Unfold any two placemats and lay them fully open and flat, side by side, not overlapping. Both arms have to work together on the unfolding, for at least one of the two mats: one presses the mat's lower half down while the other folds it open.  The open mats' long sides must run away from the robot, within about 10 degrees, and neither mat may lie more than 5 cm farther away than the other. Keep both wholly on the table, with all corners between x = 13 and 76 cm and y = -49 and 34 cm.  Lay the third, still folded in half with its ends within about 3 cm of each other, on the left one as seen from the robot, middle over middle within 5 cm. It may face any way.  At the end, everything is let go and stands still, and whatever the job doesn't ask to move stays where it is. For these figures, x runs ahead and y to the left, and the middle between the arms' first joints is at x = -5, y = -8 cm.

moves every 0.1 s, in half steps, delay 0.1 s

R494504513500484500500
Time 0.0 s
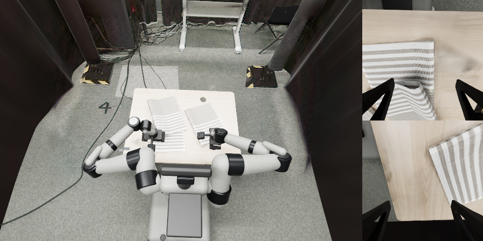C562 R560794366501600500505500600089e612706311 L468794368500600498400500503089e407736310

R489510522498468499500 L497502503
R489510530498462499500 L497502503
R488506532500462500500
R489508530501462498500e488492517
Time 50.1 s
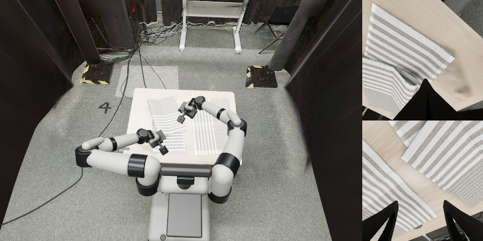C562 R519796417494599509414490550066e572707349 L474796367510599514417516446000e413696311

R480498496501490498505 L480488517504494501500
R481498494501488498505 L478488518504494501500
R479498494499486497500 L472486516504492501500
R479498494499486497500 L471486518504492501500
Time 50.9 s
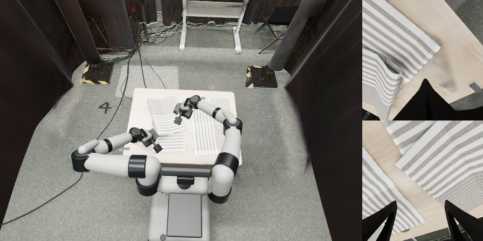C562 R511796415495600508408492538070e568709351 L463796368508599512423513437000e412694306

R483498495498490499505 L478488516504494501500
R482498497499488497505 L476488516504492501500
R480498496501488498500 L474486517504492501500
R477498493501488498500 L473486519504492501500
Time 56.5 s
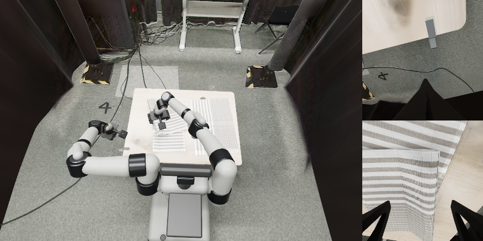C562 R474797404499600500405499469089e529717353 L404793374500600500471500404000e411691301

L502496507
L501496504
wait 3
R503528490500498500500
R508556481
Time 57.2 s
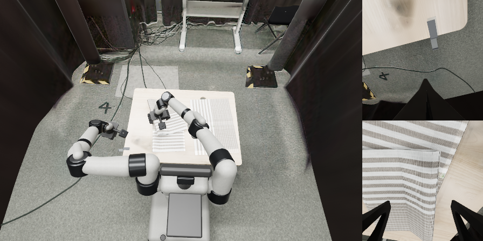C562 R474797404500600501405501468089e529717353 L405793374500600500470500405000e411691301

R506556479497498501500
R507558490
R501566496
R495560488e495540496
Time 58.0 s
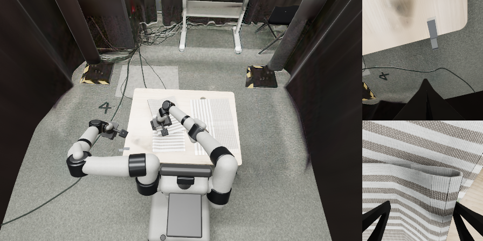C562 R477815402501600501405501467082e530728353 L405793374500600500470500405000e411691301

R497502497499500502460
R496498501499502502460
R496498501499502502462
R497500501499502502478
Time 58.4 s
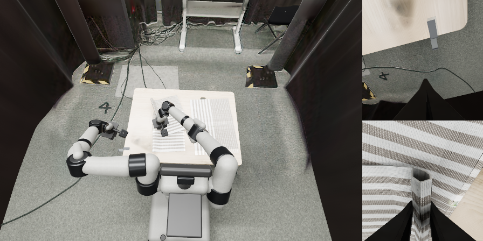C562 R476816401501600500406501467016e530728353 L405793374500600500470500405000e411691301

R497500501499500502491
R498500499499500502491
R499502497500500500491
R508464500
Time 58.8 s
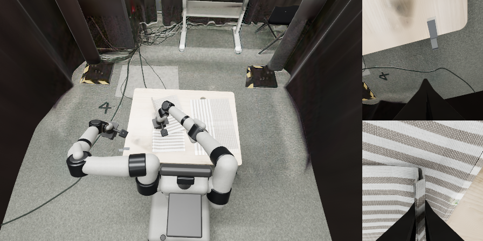C562 R476816401501600500406501467010e530728353 L405793374500600500470500405000e411691301

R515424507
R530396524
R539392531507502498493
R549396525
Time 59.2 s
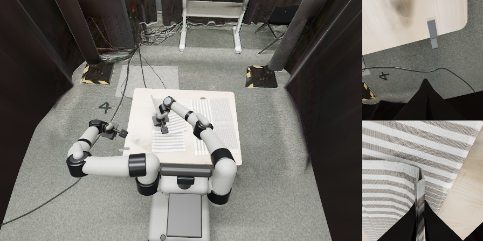C562 R477802400498600498406498467008e537720354 L405793374500600500470500405000e411691301

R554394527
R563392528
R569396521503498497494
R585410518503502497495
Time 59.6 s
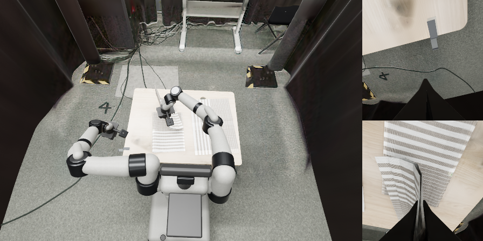C562 R487781404498600499405498468006e546707354 L405793374500600500470500405000e411691301

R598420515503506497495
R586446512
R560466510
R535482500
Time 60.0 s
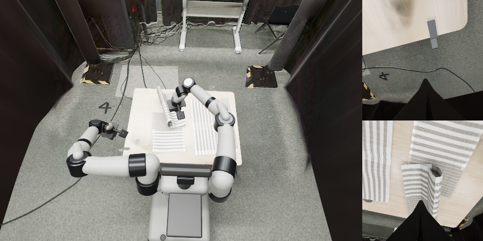C562 R503767407499600500404499471000e556697352 L405793374500600500470500405000e411691301

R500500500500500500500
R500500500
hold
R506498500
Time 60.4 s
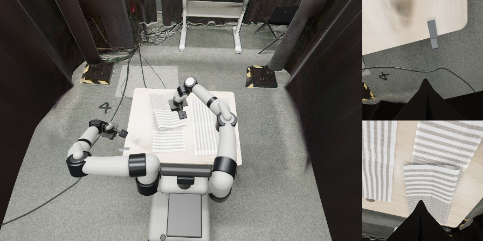C562 R504767406500600500404500470000e558697351 L405793374500600500470500405000e411691301

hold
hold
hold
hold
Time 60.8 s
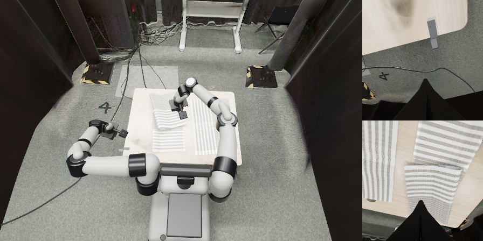C562 R505767406500600500404500471000e558696351 L405793374500600500470500405000e411691301

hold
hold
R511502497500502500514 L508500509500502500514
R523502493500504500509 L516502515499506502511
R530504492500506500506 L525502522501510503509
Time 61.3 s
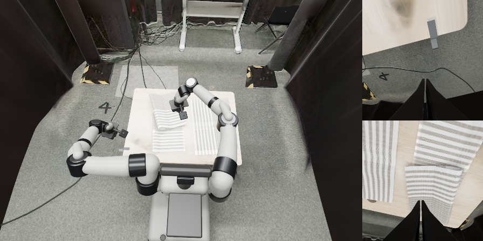C562 R506767405500600500404500471006e560696351 L405793375500600500469500405007e411692302

R531502495500506500500 L524502524501510503500
R528502492500506500500 L522498524504510501500
R528502492500506500500 L522498524504510501500
R530502492499506502500 L523500522502510501500
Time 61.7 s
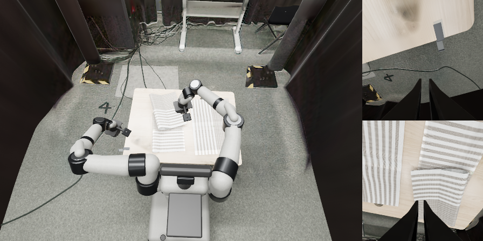C562 R512768404501600500403501475008e565695349 L409793379499600501464500407011e411693304

R527500494499506502500 L525500522502510501500
R527502494500508500508 L525500522504510501512
R525502493500506500508 L521500521501510503512
R526502491500506500505 L526498525502510501506
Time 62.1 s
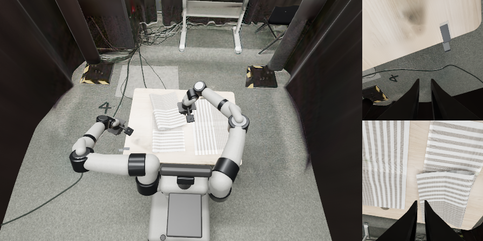C562 R517769402501600500402500479012e570693346 L412793382498600502458501409019e411694307

R528502492500506500500 L526500525504510501500
R528502490500506500500 L523502522501510503500
R528502492501508503500 L523500522502510501500
R528502492501506503500 L526500523502510501500
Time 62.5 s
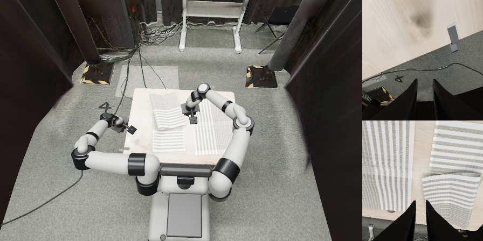C562 R523769400501600500401500484014e575692344 L417793387497600504452502412022e412695309

R529502494500506500500 L521502519502510501500
R529502494501506498508 L521500519502510501512
R527502494500506500508 L521500521501510503512
R528502492500506500505 L521502519501510503506
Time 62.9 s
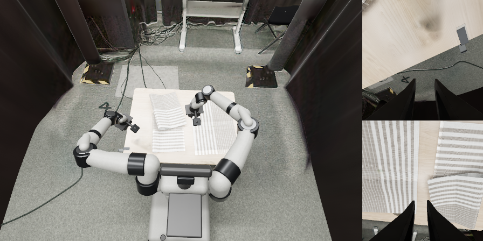C562 R528770398500600500401500488019e579691341 L422793390497600505447503415030e412696312

R530502492502506501500 L523502522502510501500
R528502492502506501500 L523502522502510501500
R529502494500506500500 L521502521501508503500
R531504495500506500500 L524502518501510503500
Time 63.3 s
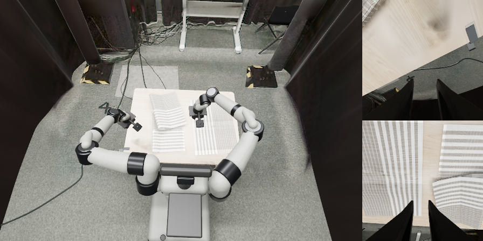C562 R533771396500600499400500492022e583689338 L426793395496600507442503419033e413698315

R527504494500506500500 L519502519502510501500
R528504492503506499508 L519502519502508501512
R527502494503506499508 L519502519501508503512
R531502495501504498505 L523504520501510503506
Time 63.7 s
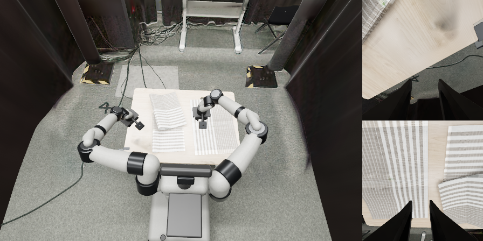C562 R539772394500600499400500497027e587689335 L429793398495600508437503423041e414699318

R531502495500506500500 L521502521502510501500
R530504490500506500500 L521504519502510501500
R532504491503506499500 L522506517501510503500
R531502495503506499500 L524506518499510502500
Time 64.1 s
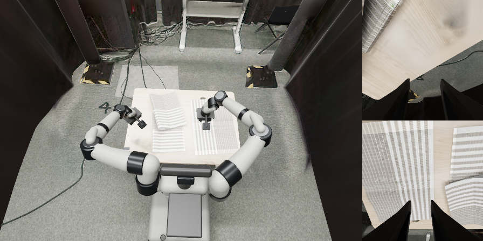C562 R544772392500600499400500501029e590688332 L433793402494599511432504427044e415701321

R528502496 L522504517500508500500
R528502496502504501509 L520504517502508501512
R528504492500506500509 L520506517501510503512
R532506491501506498505 L524506518500510500507e504520516
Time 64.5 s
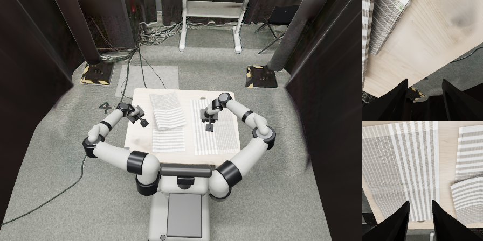C562 R550773391499600499400499505035e592687329 L437793406494599512428504431052e417702324

R530504492501506498500 L526504518500510500500e504522516
R530502492501506498500 L523510513499510502500
R531502493503506499500 L525510514499510502500
R530504492502506501500e520504483 L524506518500510500500
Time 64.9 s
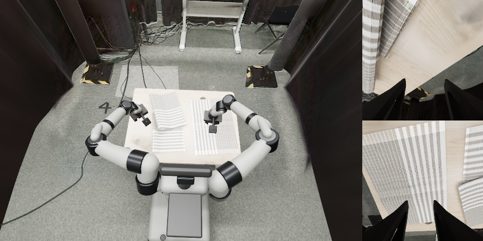C562 R555774389500600499400500510037e595686326 L441793410493599513423504436056e418705327

R529504494e517506484 L519502519502508501500
R528504496500506500508 L521506515501508503512
R531510489499506497508 L522508515499510502512
R531510487498506499505 L524506518499510502506
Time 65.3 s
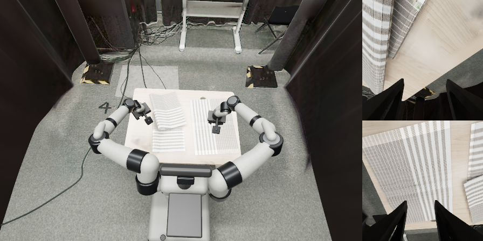C562 R561773388500600501401500514042e598686322 L445793414493599515420503440064e420707331

R531508489 L522504517502510501500
R530508490501504498500 L524506516502510501500
R531510489501506498500 L522506517502510501500
R529510488500506500500 L526506518500510500500
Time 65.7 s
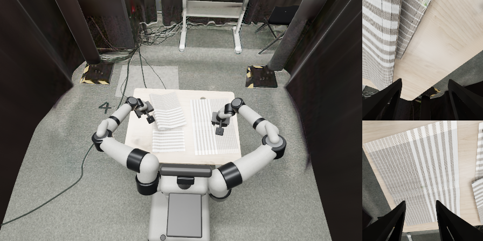C562 R566774386500600500402500518044e600686319 L448794417492598517416503446067e422709334

R530506492 L524504518500510500500
R530508490498504499508 L524504518502510501512
R529510488498506499508 L524506516502510501512
R529510488498506499505 L524506516500508500506
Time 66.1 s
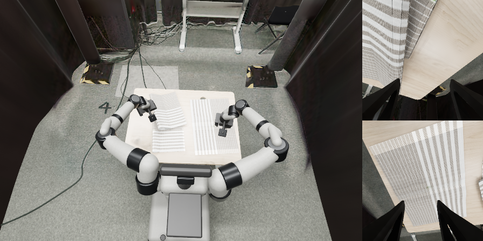C562 R571774384500600501403500522049e601685316 L452794421492598518413502451075e425711337

R533510487498506499500 L526506518500510500500
R533508489500506500500 L526504518502510501500
R533510487500506500500 L526506516502510501500
R533510487499506497500 L526506518500510500500
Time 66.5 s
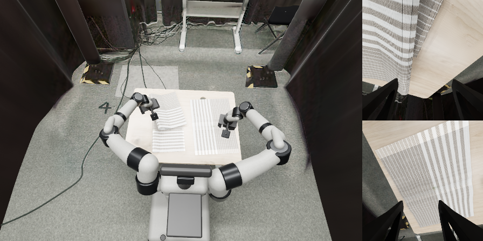C562 R577775382500600501404499527051e603685313 L456794425492598520410501457078e428713340

R529510488 L524506518500508500500
R528510490498504499509 L526504516502510501512
R531510489500506500509 L527506515502510501512
R534510485498506499505 L526506516500510500506
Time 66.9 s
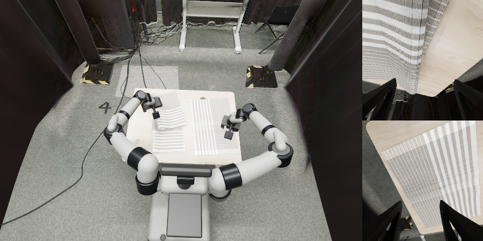C562 R581776381500600501405500530057e604685311 L460794429492597521407501462086e432715344

R536510486498506499500 L526506518500510500500
R533508489498506499500 L528506519501510498500
R535510488 L530506518501510498500
R534510485498506499500 L529506515502510501500
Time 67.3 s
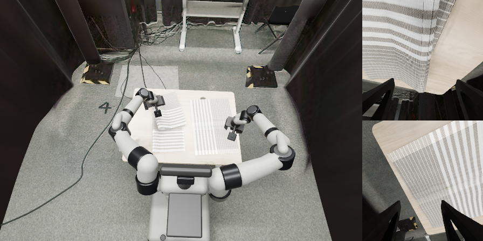C562 R587777379500600501406499535059e605685308 L464794433492597523405500468089e436716347

R531510487 L527506515502510501500
R531508487498506499508 L519504508501506498500
R533508487499506497508 L508504500
R533510487498506499505 L503504497
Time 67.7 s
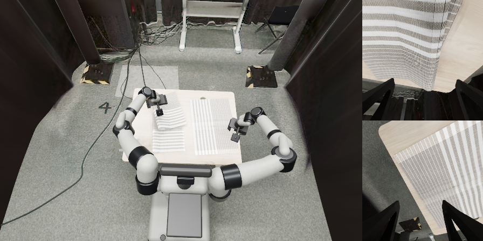C562 R592777377500600501408500538064e606685306 L467794436493597524404500472089e440718349

R535510488500506500500 L503504497
R536510486498506499500 L503506497
R534508485498506499500 L503506499
R534510485 L503504499
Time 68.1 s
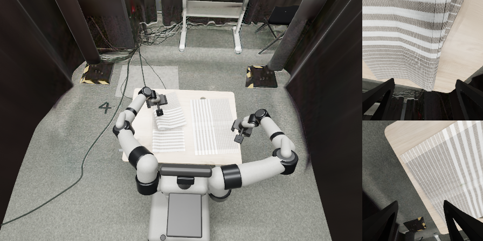C562 R598778375500600501410499543067e607685304 L467795436493597524404500472089e440718349

R529510486498504499500
R531510487498506499508
R531508487498506499508
R534508485499506497505
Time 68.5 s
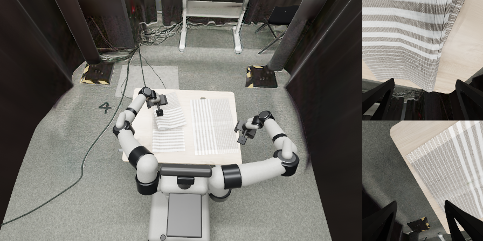C562 R603779373500600501411499546072e607686303 L468795436494597524404500473089e440718349

R534508485499506497500
R534510485498506499500
R536510486498506499500
R534510485498506499500
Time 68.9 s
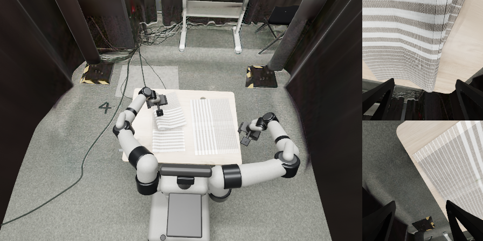C562 R609780372500600501414499550074e608686301 L468795436494597524404501473089e440718349

R529508486
R529508486498504499509
R531506487498506499509
R533506487498506499505
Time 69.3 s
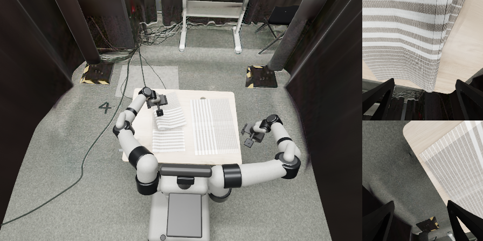C562 R615781369500600501416500554080e608686301 L468795436494597524404501473089e440718349

R533506487498506499500
R531508487
R532508485498504499500
R531508487498506499500
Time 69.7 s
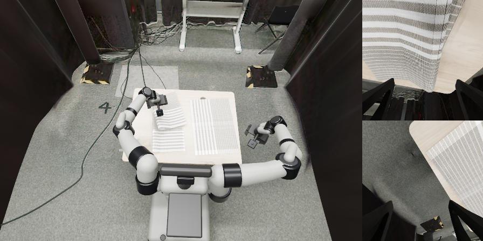C562 R620782368500600501418500557082e609687300 L468795436494597524404500473089e440718349

R531508487498506499500
R527506487498504499508
R525506487498504499508
R524506491500504500505
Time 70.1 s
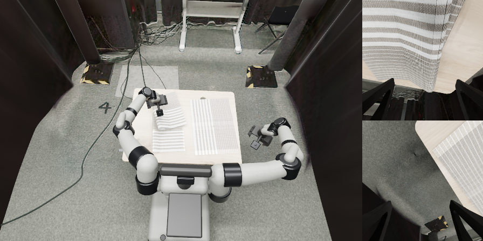C562 R625783366500600501420500560087e609688300 L468795436494597524404500473089e440718349

R522506490
R520504489498502499500
R518504489
R517504493498502499500
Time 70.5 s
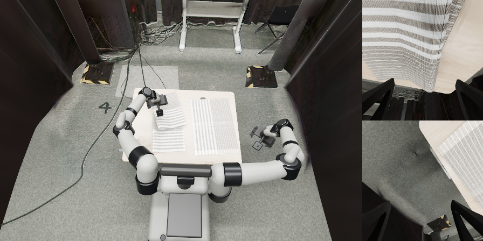C562 R629783365500600501422499562089e609688300 L468795436494597524404500473089e440718349

R515506492
R515506492498502499500
R513504491
R513504491498502499500
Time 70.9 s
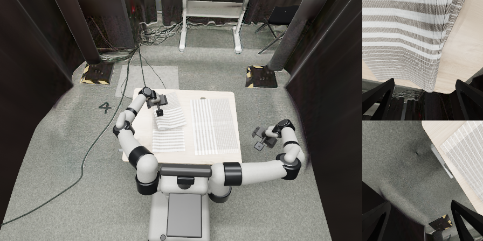C562 R631783364500600501423500564089e610688300 L468795436494597524404500473089e440718349

R513504491
R513504491
R513504491498502499500
R515504492
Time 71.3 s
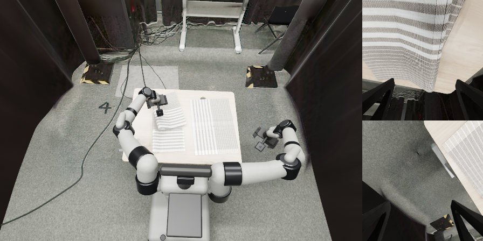C562 R633784363500600501424500564089e610689300 L468795436494597524404500473089e440718349

R515504492
R513504491498502499500
R513504493
R511504493
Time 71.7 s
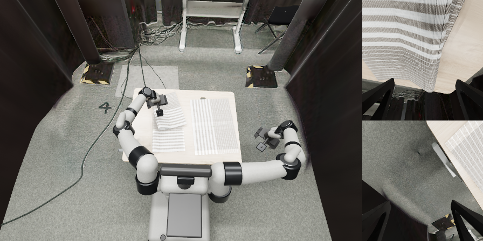C562 R635784363501600501425500566089e610689300 L468795436494597524404500473089e440718349

R506504494
R502504494
R502504494
R504504495
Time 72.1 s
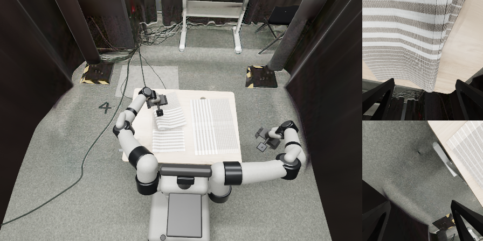C562 R635784363501600501425500566089e610689300 L468795436494597524404500473089e440718349

hold
hold
hold
hold
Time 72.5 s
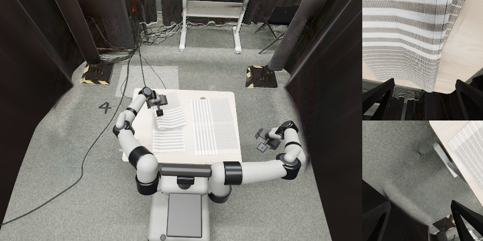C562 R636784362501600500425501566089e610689300 L468795436494597524404500473089e440718349

L500512500
L499524502
L500532500
L502530501
L503526505
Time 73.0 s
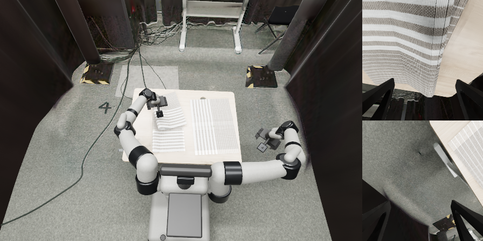C562 R636784362501600500425501566089e610689300 L467800435493597524404500473089e441720350

L503524505
L503520503
L503518503
L501516504
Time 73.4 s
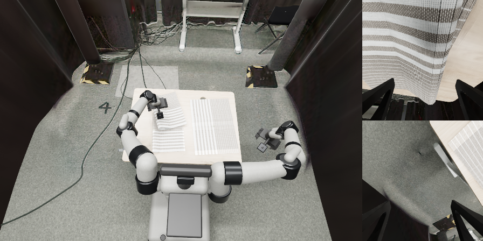C562 R636784362501600500425501566089e610689300 L467805436493597524404500473089e443723351

L501516503
L501516503
L501514504
L501512504
